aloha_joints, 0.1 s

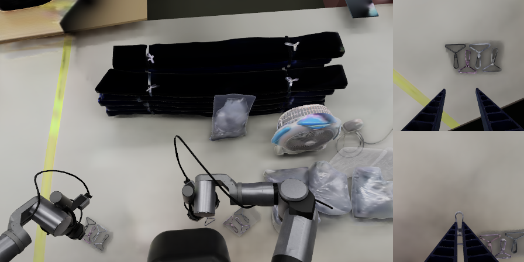R joints -71 -42 76 -108 -67 80 -36, 300 -78 60, 6 4 -100, 49 -87 -1, 9. L joints -31 97 -48 -117 80 63 89, 267 397 106, 4 2 -100, -59 -81 -4, 50. Camera 50 -44 1299, 44 -2 -90, -8 -100 -1
[-0.545, 1.693, -0.840, -2.049, 1.400, 1.094, 1.546, 0.49, -1.245, -0.730, 1.325, -1.883, -1.164, 1.393, -0.623, 0.09]

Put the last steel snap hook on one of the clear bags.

[-0.545, 1.693, -0.840, -2.049, 1.400, 1.094, 1.546, 0.49, -1.189, -0.849, 1.304, -1.968, -1.160, 1.373, -0.682, 0.00]
